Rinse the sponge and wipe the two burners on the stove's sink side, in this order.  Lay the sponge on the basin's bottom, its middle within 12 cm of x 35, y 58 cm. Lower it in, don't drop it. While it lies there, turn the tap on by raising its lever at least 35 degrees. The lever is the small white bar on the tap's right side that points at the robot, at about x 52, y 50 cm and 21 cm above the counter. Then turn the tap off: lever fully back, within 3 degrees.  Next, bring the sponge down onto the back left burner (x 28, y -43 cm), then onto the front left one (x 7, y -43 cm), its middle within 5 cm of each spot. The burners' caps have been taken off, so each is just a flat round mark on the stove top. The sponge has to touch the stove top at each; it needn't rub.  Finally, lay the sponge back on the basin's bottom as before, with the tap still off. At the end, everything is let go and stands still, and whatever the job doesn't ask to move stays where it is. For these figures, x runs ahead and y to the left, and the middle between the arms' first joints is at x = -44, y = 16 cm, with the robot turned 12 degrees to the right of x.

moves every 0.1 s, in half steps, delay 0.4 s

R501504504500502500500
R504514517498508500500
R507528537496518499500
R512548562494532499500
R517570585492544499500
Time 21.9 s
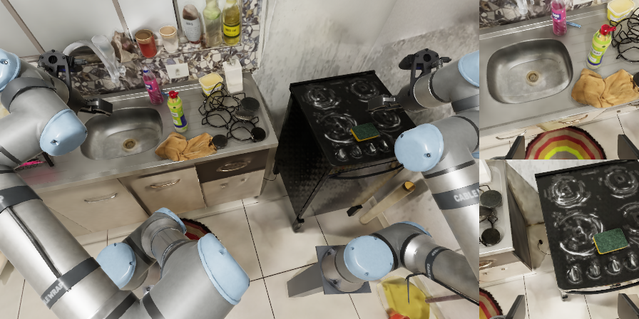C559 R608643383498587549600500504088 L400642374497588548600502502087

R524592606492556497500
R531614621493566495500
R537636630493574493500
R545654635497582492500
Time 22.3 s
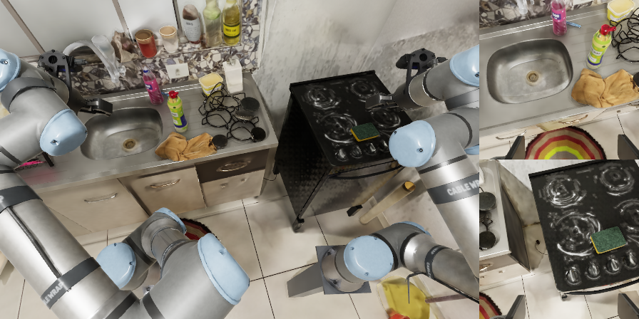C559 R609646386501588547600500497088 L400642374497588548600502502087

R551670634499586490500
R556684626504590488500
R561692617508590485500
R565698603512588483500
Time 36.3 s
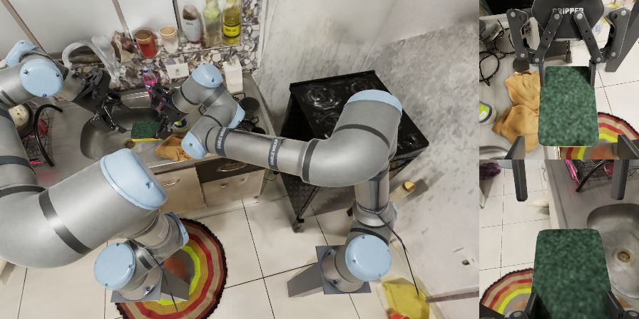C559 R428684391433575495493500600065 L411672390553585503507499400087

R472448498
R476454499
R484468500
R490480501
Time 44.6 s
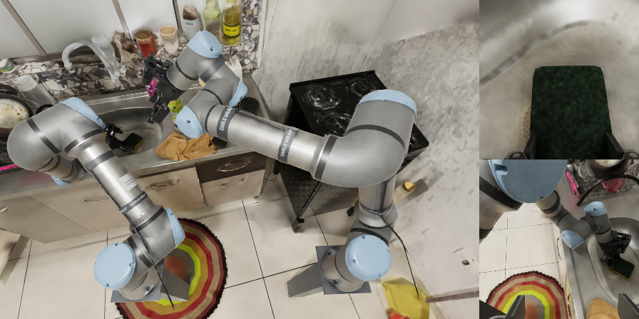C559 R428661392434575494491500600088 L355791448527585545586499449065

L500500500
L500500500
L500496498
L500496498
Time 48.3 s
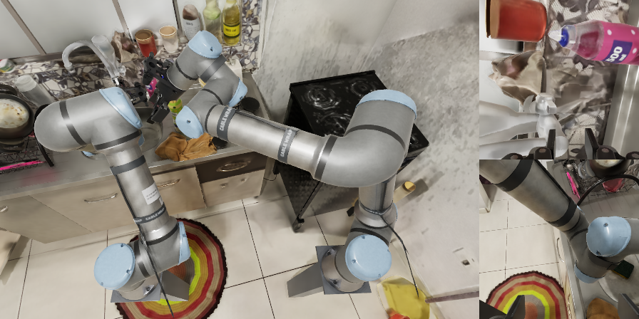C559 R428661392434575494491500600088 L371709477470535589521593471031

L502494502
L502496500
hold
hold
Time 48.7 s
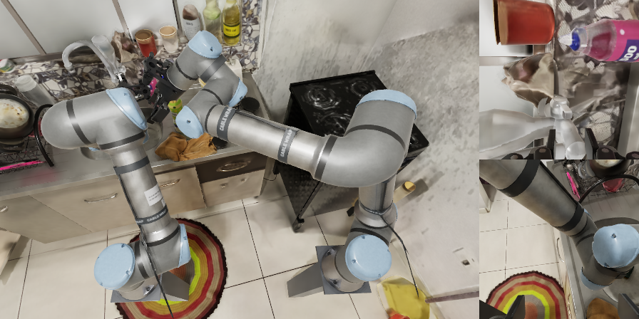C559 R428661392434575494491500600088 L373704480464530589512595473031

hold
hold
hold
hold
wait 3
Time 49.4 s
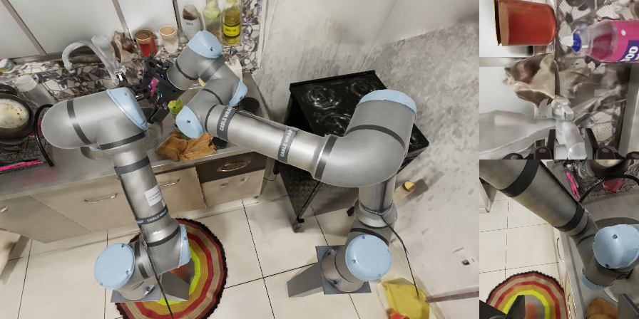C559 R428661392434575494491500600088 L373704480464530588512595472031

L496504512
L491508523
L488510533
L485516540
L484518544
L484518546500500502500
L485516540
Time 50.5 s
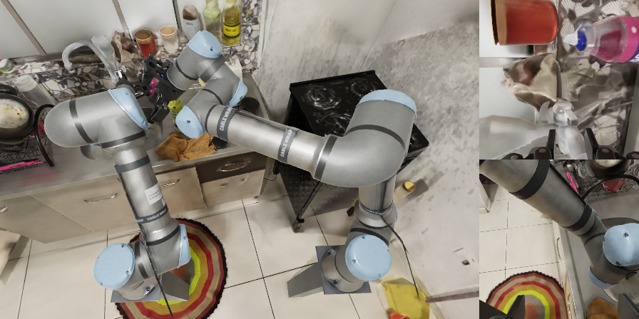C559 R428661392434575494491500600088 L371704485464530589511596473031

L482520542
L483518540
L485516536
L488514531
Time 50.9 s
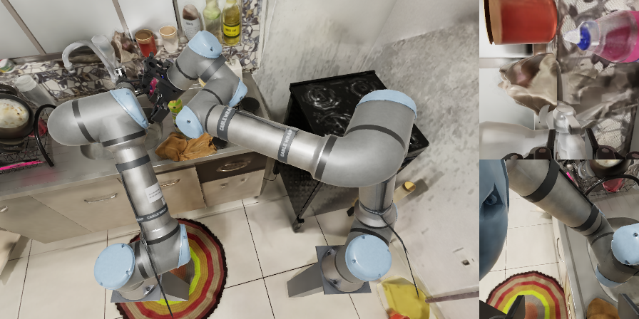C559 R428661392434575494491500600088 L369706491464529589511596473031

L488514527
L491504519
L494496515
L496482512
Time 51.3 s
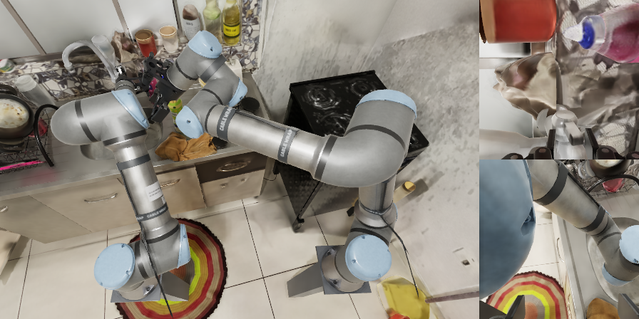C559 R428661392434575494491500600088 L367708495464529589511596473031

L497472510
L497462510
L497452508
L499458508
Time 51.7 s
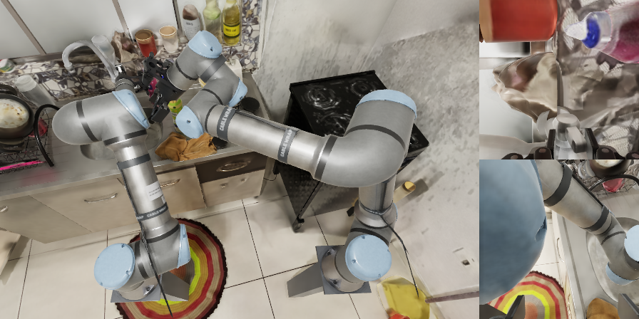C559 R428661392434575494491500600088 L366708498464529589511596473031

L499464506
L499474504
L499482504
L500488502
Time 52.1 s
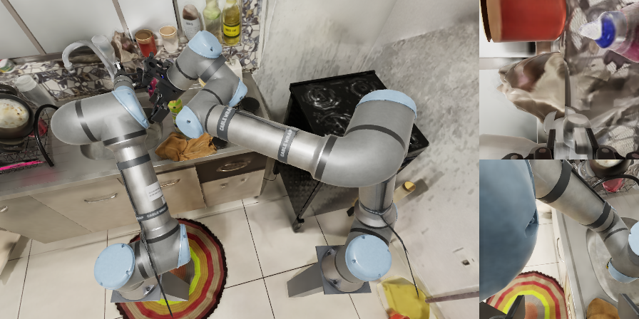C559 R428661392434575494491500600088 L366704499464530589511595472031

L500492502
L500494502
L500496502
hold
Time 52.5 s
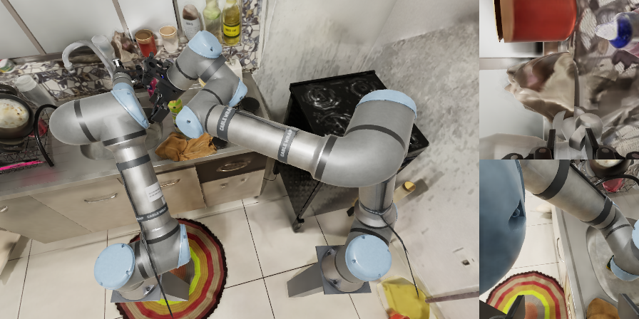C559 R428661392434575494491500600088 L366701499464530589511595472031

hold
hold
hold
hold
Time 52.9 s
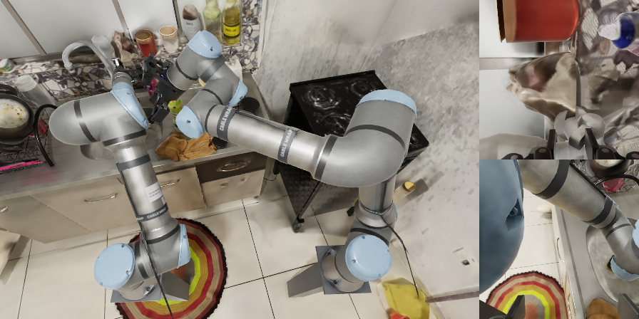C559 R428661392434575494491500600088 L366701499464530589511596472031

L500510500
L502518498
L502524498
L502530498
L503534492
L504534488
L506534483
L504530484
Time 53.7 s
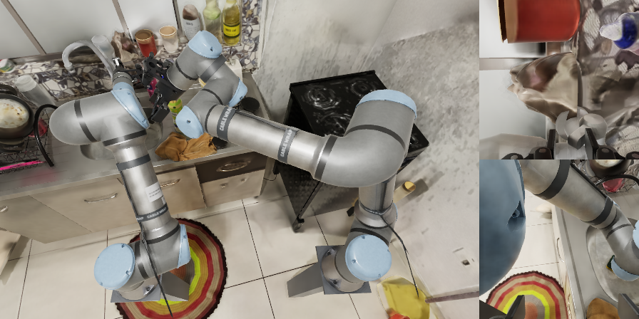C559 R428661392434575494491500600088 L366700499464529589510596473031

L504530484
L504532486
L502534488
L501534490
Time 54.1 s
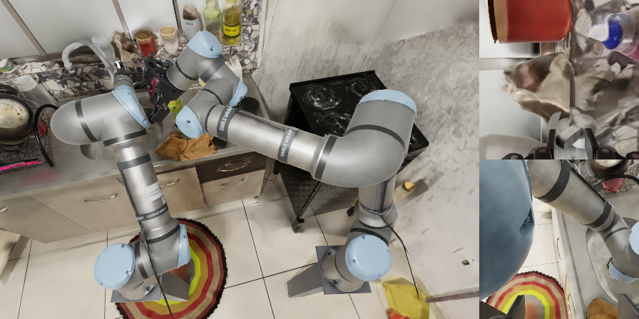C559 R428661392434575494491500600088 L366704498464529589510596473031

L501532490
L501530492
L501528494
L499526496
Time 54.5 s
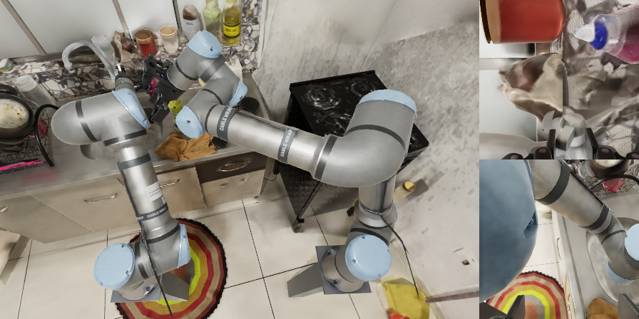C559 R428661392434575494491500600088 L367706497464529589510596473031

L498526498
L498524498
L498522498
L498520498
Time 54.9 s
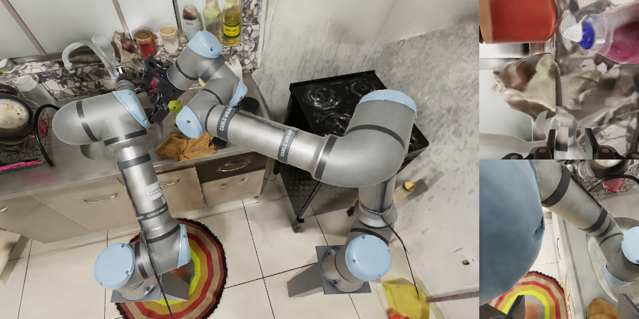C559 R428661392434575494491500600088 L367708496464529589510596473031

L498520498
L498518500
L498518500
L498518500
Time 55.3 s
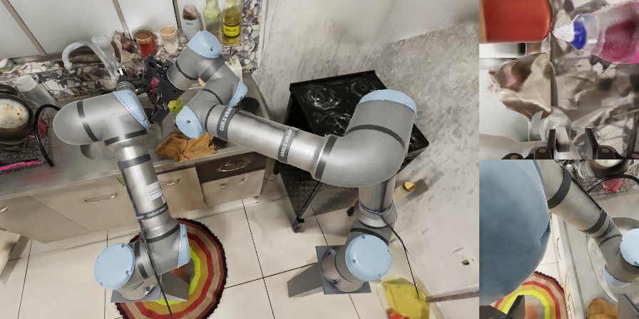C559 R428661392434575494491500600088 L367710496464529589510596473031

L498520500
L498522498
L498524498
L500500500500500500500
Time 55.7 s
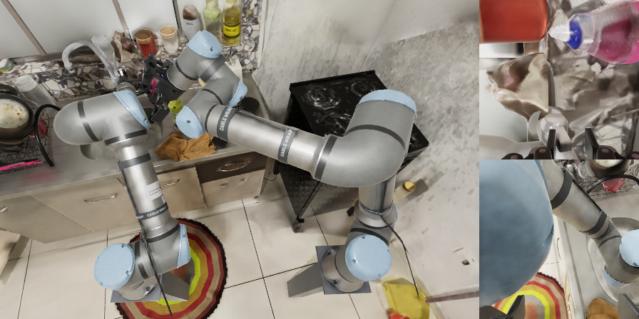C559 R428661392434575494491500600088 L367711496464529589510596473031

hold
hold
hold
L500492500
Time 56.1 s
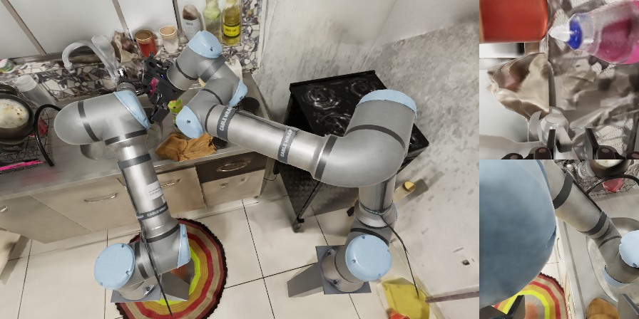C559 R428661392434575494491500600088 L367711496464528589510596474032

L500486500
L506474487
L514466472
L527454445497500496521
L540442423495502489521
L555430400492502481540
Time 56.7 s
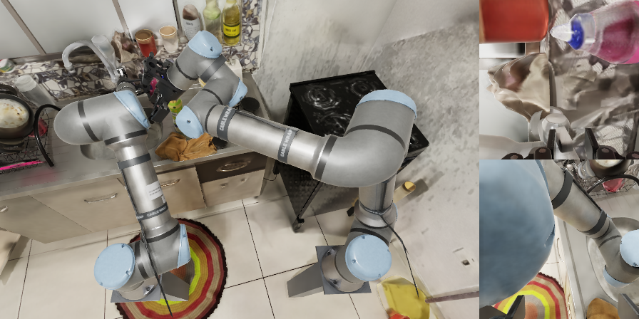C559 R428661392434575494491500600088 L367710496464528589510596474032

L565422386491504473540
L565424386490504470540
L563428387488504468534
L550442410489504474519
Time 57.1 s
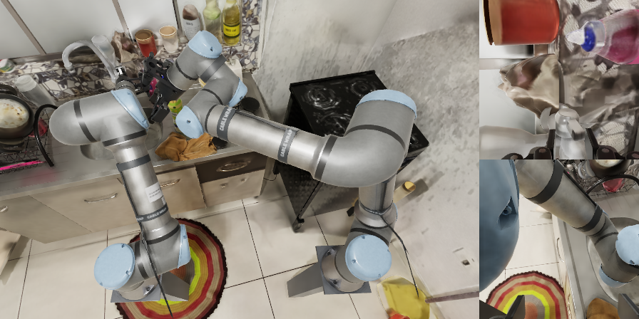C559 R428661392434575494491500600088 L370705491464529589511596473039

L540456429493502479515
L524472453494502487500
L514486472497500492500
L506494485
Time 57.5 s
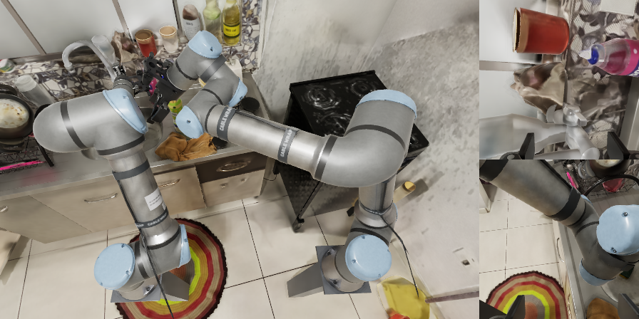C559 R428661392434575494491500600088 L377695478470536588522593469079

L503500492
L501502494
L501502496
hold
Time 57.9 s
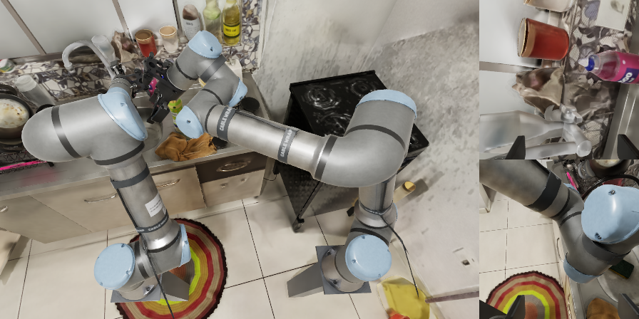C559 R428661392434575494491500600088 L381690472473540587527590467087

hold
hold
hold
hold
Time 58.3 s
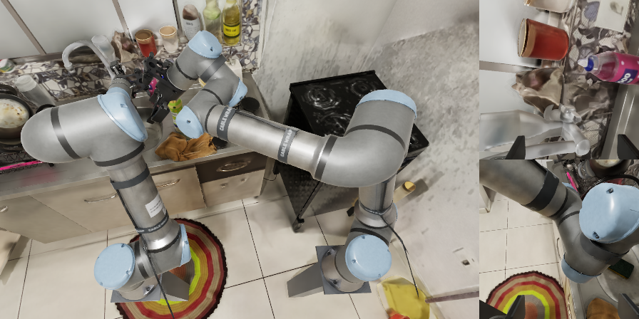C559 R428661392434575494491500600088 L381690471473541587528590467087

L492518501496500497500
L469564502485500488500
L438634498471498474500
L403714485455494458500
L415690485461494463500
L398738462452492447500
L389774435446488432500
L411726442455488442500
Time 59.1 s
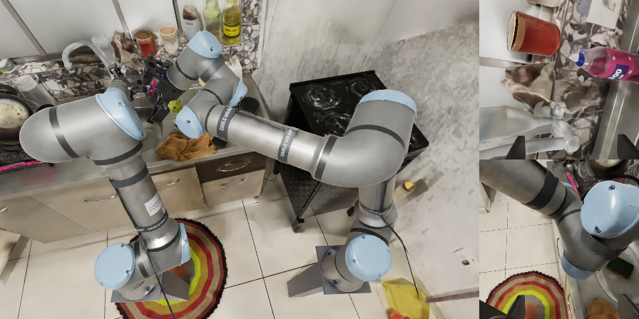C559 R428661392434575494491500600088 L379694471474544586531588464087

L408752415451484427500
L436684431465486445500
L437706409460482432500
L444712392460476422500
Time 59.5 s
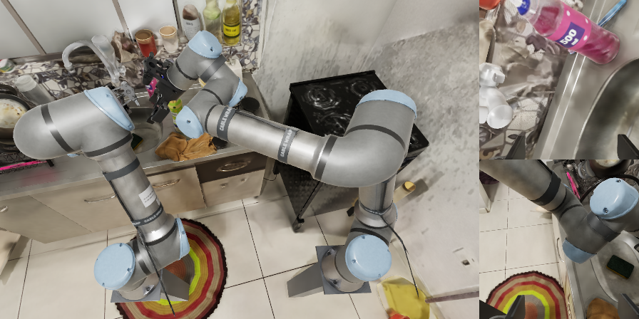C559 R428661392434575494491500600088 L366725467484567573550569448087

L449712378459472416500
L459690382464472419500
L472644404472476434500
L484594435482484455500
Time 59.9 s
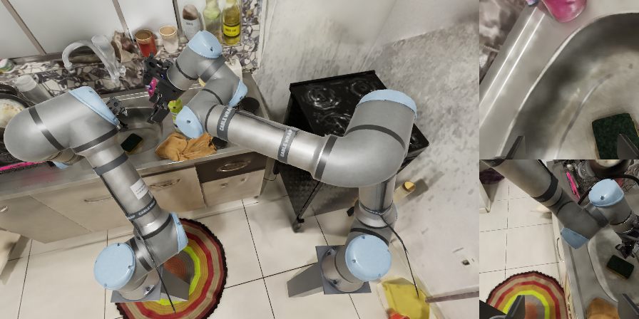C559 R428661392434575494491500600088 L356751457500581559569543441087

L491556462489490474500
L496530481496494487500
L497516492497498494500
L499510496
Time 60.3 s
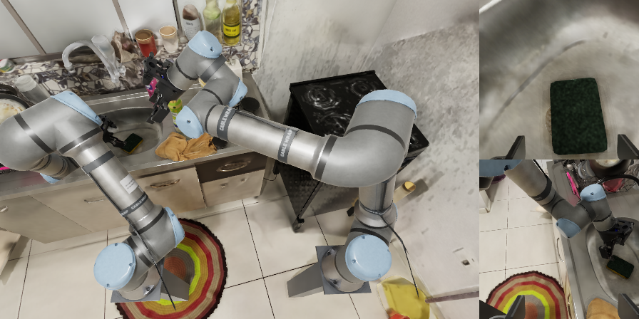C559 R428661392434575494491500600088 L351774444522585547584509446087

L500506498
hold
hold
hold
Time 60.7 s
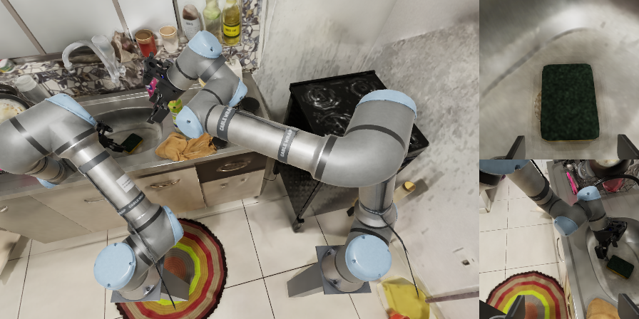C559 R428661392434575494491500600088 L350778440527585545586500448087

hold
hold
L503508506
L509518511
